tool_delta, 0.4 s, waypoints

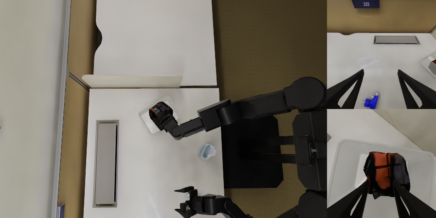R -11 1285 183, -29 88 37, 76 -2 65, 54. L 70 1104 -230, -82 57 -2, -2 1 100, 79. Camera 1367, 1 98 17, 100 -1 0

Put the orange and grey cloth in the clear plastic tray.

R524501456501502500501 L500500500500500500501
